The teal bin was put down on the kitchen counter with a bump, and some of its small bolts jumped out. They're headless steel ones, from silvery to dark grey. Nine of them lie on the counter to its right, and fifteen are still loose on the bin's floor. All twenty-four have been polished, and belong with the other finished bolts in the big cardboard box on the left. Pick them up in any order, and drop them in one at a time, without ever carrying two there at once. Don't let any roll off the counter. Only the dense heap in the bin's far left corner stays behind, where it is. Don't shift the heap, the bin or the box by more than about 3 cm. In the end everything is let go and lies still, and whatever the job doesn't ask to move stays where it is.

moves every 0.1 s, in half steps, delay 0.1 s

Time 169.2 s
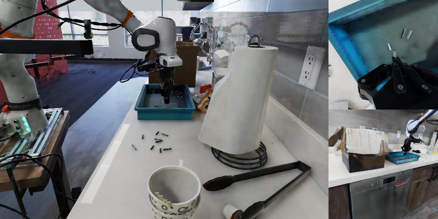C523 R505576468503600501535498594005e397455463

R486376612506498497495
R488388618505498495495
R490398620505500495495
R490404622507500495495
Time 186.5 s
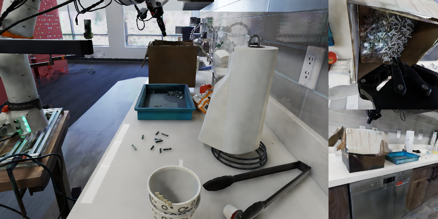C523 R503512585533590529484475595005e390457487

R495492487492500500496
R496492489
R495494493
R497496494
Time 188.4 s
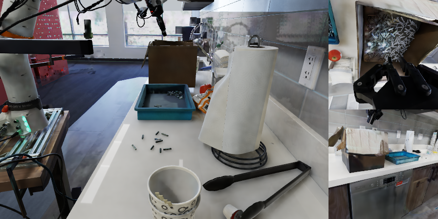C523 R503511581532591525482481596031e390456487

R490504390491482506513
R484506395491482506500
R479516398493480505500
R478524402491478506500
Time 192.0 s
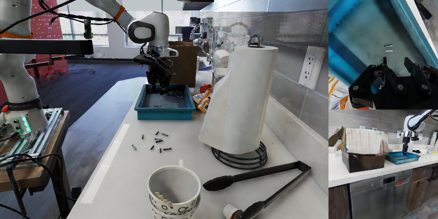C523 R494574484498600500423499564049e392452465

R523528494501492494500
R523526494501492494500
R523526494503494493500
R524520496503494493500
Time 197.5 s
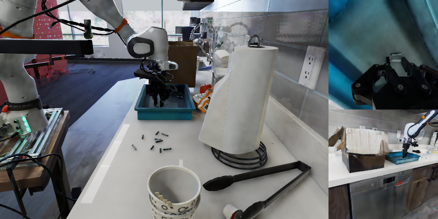C523 R495587481501600500421500562031e398456464

R496484499500500502473
R496466499500500502473
R505432507500500502473
R513404514
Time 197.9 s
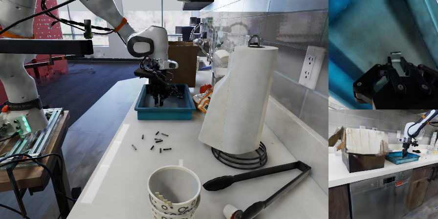C523 R496586481501600500421501562028e397455464

R513418516
R511444514
R504476509
R501498506
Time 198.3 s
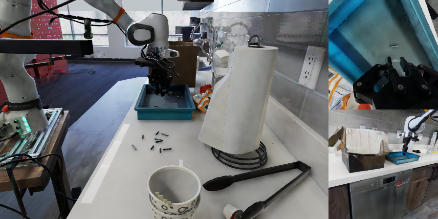C523 R497574482502600499421502561028e392452464

R501506506501502506490
R505506505
R509504506
R509504506
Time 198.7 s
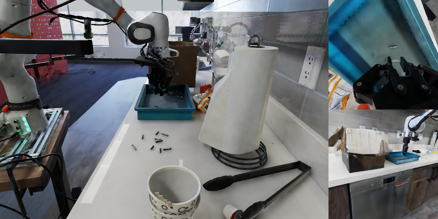C523 R496574482500600499421501561028e392452464

R509504504
R505504503
hold
hold
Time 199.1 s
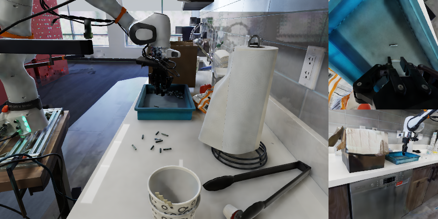C523 R497574483500600500421500562028e393453464

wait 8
R498480502
R499462504
R499430525502504498490
R498402543503508495490
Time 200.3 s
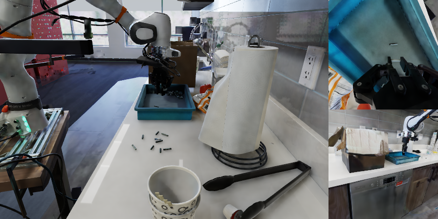C523 R498573483500600500421500562028e393453465

R497386572505512493490
R497380592507516493490
R496388611507520493490
R498398618508522490490
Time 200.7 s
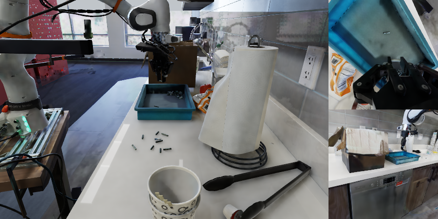C523 R499557494503600503425500566028e388449466

R501410624510526490490
R503418624512528490490
R503422626512530490490
R505422625514532489490
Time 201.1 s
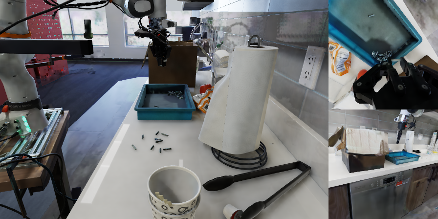C523 R499543513510599508434500575028e383448469

R506422627514532489490
R508422627516532489490
R510422628518532488490
R512422628518534488490
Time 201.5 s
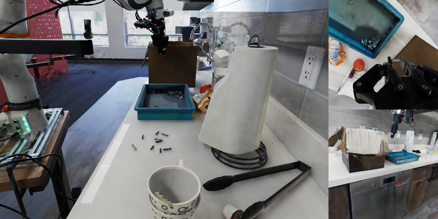C523 R499531532516598513447497585028e382447472

R516424629518532488490
R521426632518532488490
R525440622516528489490
R529456611514524489490
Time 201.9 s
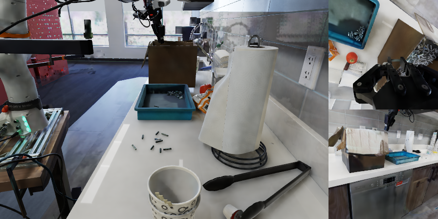C523 R498518551523595520461490592028e381448475

R532472596511520492490
R534484593509516492490
R535492589509514492490
R532498586507512493490
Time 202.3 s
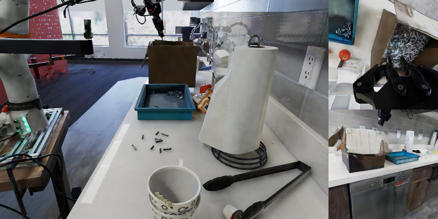C523 R498512565527593524470485594028e383449479

R530500574506510491490
R530504564504508491490
R528504554502508491490
R527506546503506493490
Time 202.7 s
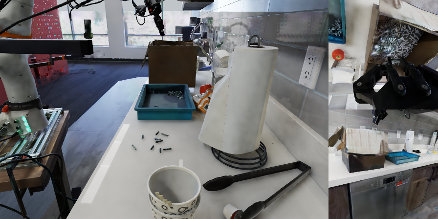C523 R499511574529592525474482595028e386452482

R524506540503504493490
R523508534501504494490
R522508532501504494490
R520508533501504494490
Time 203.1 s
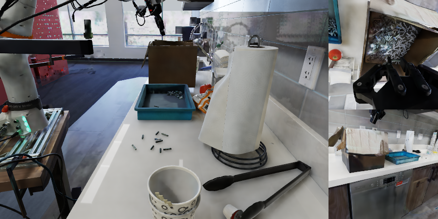C523 R500510579530592526477480595028e388454484

R520508533501504494490
R519508527499502492490
R520508519499502492490
R519508515499500494490
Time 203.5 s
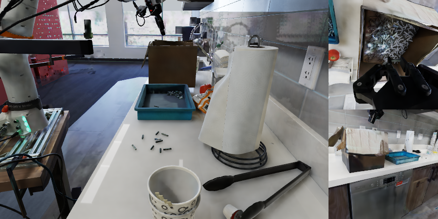C523 R500510582530591527478479595028e389455486

R518508511499500494490
R518508509499500494490
R516510509499500494490
R514508510
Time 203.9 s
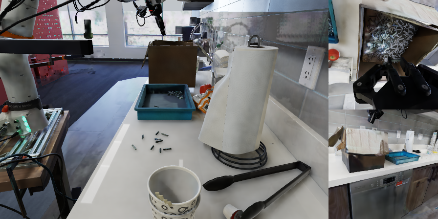C523 R501510582531591527478480595028e389456486

R512506508
R507504505
hold
hold
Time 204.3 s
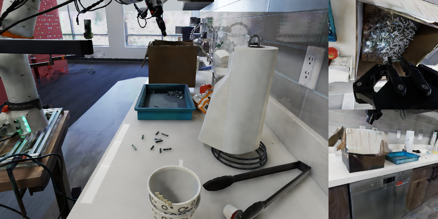C523 R503512583533591526477480595028e390457487

R499496496
R497498496
R497498496
R497500496
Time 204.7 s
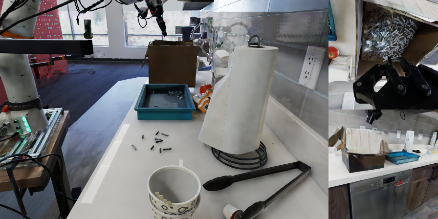C523 R503511583533591527477480595028e390457487

R495500497
R495500497
R495500497
R495500497
R496500491498504502514
R495500483499506504513
R493500454500510508513
R488500427498512511505
